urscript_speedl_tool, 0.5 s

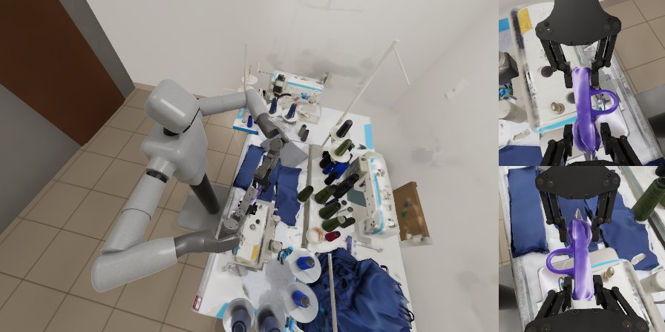R 14 818 284, 35 68 65, 88 0 -47, 25. L 46 821 346, -35 71 -62, -87 0 49, 33. Camera 1129, 0 86 52, 100 0 0

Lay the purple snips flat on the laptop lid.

speedl(in_tool([0.000, 0.000, 0.000, 0.00, 0.00, 0.00]), a=5) # right
rq_move(80) # right
speedl(in_tool([-0.001, 0.000, 0.001, 0.00, 0.00, 0.00]), a=5) # left
rq_move(255) # left
